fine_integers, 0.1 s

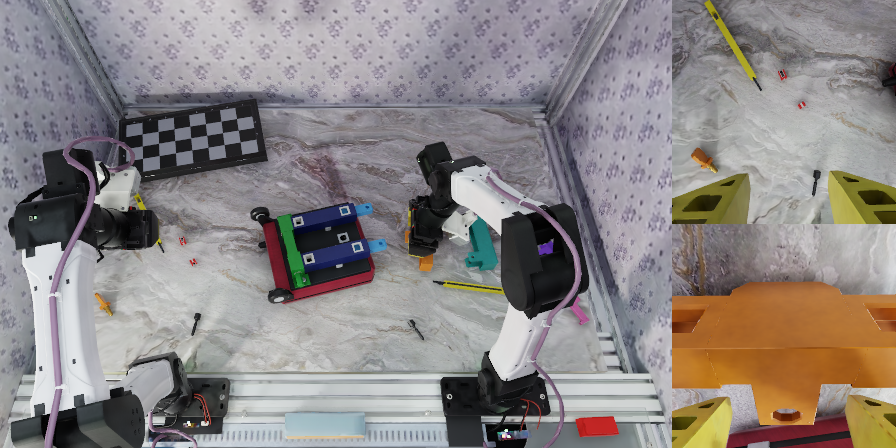R 323 -170 56, 2 26 -97, -100 9 0, 58. L 227 340 256, 46 1 -89, 2 -100 0, 37. Camera -170 -2 953, 50 0 -86, 0 -100 0
32332,-16981,5613,-19867,21669,2670,5814,22651,33992,25621,-30420,-345,-7455,3747

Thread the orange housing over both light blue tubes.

32465,-16951,5528,-19745,21663,2603,5877,22646,33991,25628,-30419,-344,-7459,3796
